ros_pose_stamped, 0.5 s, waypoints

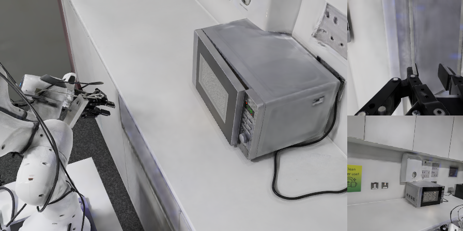R 274 387 -33, 82 -9 -56, -56 6 -83, 36. Camera 1 -807 1080, 30 66 -69, 91 -41 0
pose: {position: {x: 0.2740, y: 0.3870, z: -0.0332}, orientation: {x: -0.588, y: 0.660, z: -0.348, w: 0.311}}
gripper: {position: 0.0358}

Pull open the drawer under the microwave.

pose: {position: {x: 0.2784, y: 0.3979, z: -0.0409}, orientation: {x: -0.589, y: 0.647, z: -0.359, w: 0.323}}
gripper: {position: 0.0371}
